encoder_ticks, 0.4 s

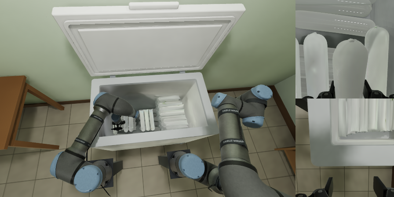R joints -119 -83 -124 -64 90 -120, 280 -569 851, 0 0 -100, 100 0 0, 64. L joints 64 8 69 13 90 -26, 422 202 158, 0 1 -100, 0 100 1, 45. Camera 78 1 1688, 38 -9 -92, -11 -99 5
689,1107,642,1320,3073,687,64,2774,2144,2830,2197,3067,1747,45

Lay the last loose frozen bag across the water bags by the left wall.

689,1107,642,1320,3073,687,64,2772,2190,2778,2217,3075,1746,4
